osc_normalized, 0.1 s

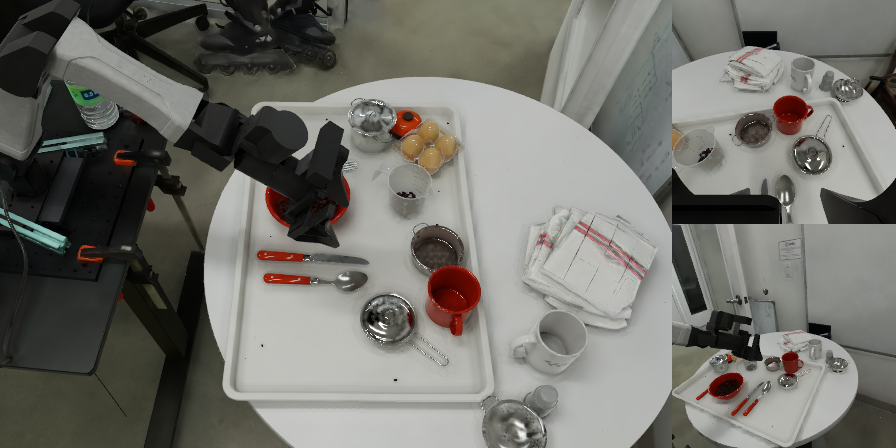R 556 -77 205, 82 -11 -56, -12 -99 2, 74. Camera 599 -579 1030, -5 52 -85, 100 9 0

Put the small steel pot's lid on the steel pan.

[-0.041, 0.045, 0.022, 0.004, 0.039, 0.021, -0.99]
